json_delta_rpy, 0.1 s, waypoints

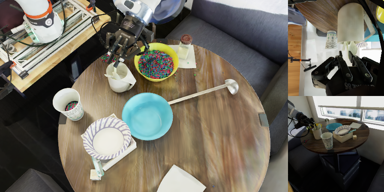R 503 -12 140, 17 -91 -39, 98 19 -1, 26. Camera 890 -287 786, -30 34 -89, 75 67 0

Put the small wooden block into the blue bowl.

{"arm": {"position": {"x": 0.5, "y": 2.5, "z": 48.6}, "rotation": {"roll": 6.4, "pitch": -0.6, "yaw": -2.7}, "grip": 0.61}}
